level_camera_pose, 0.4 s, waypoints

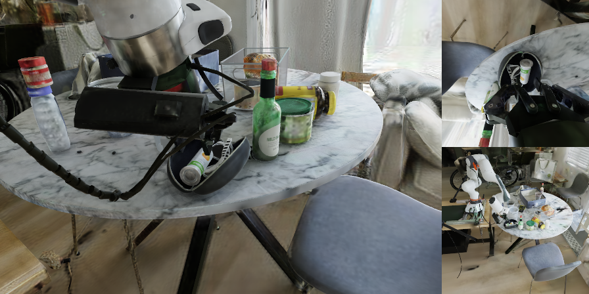R -54 201 395, 13 91 40, -95 0 30, 39. Camera 262, -3 46 89, 100 6 0
R486550349513591540405500530039

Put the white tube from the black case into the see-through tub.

R487551349513591540405500531039
